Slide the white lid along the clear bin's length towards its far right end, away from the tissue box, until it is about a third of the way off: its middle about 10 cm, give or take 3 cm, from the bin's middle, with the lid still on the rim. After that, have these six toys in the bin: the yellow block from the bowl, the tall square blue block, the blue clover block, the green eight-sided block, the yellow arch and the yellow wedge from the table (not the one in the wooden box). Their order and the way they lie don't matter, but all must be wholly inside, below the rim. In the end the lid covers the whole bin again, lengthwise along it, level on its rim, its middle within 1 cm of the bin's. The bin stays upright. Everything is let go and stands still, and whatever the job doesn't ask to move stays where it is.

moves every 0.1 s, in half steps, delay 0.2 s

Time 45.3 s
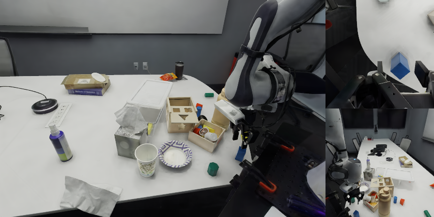C535 R581629374508599488493513599053e584461346

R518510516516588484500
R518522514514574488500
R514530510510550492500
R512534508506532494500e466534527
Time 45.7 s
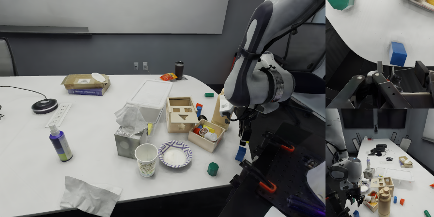C535 R584629377511599491539504592053e580462344

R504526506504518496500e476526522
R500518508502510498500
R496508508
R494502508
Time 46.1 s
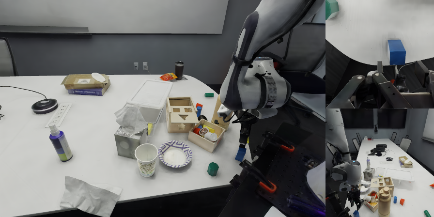C535 R586634377513599492551500586053e576465346

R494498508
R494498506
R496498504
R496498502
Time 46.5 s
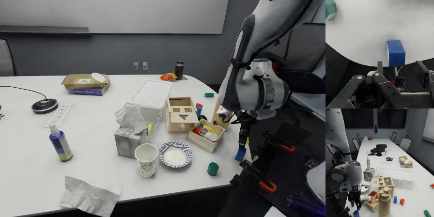C535 R586634377513599492551500586053e576466347

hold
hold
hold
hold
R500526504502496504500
